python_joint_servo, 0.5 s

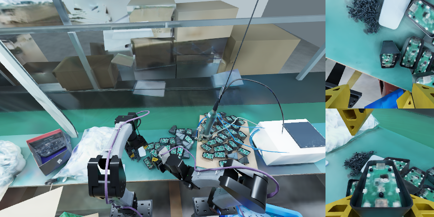R joints 55 81 19 39 11 7, 232 70 100, 67 64 -38, 68 -73 -3, 38. L joints -4 90 75 -80 7 -37, 250 173 140, -9 -11 -99, 55 -84 4, 60. Camera -100 35 852, 68 -1 -73, -4 -100 -2
right.servo_j([0.965, 1.406, 0.324, 0.681, 0.185, 0.115])
right.gripper.move(0.038)
left.servo_j([-0.074, 1.573, 1.308, -1.390, 0.115, -0.644])
left.gripper.move(0.060)

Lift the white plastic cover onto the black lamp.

right.gripper.move(0.025)
left.servo_j([0.328, 1.414, 0.927, -1.121, -0.006, 0.128])
